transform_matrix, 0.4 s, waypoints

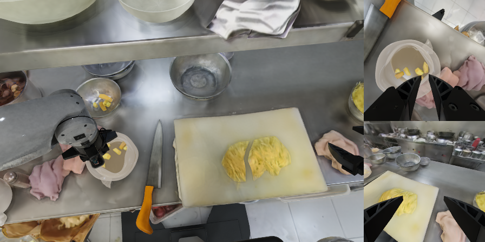R 259 -411 227, 75 32 -58, 40 -92 1, 89. L 338 269 87, -3 11 -99, -40 91 11, 27. Camera 110 29 773, 42 -5 -91, -12 -99 0
right matrix: 0.531 0.396 0.750 0.259 0.234 -0.918 0.319 -0.411 0.815 0.006 -0.580 0.227; gripper: 0.089
left matrix: -0.916 -0.399 -0.032 0.338 -0.400 0.910 0.109 0.269 -0.015 0.112 -0.994 0.087; gripper: 0.027

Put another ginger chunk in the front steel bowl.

left matrix: -0.885 -0.462 -0.058 0.330 -0.465 0.879 0.105 0.276 0.003 0.120 -0.993 0.022; gripper: 0.026
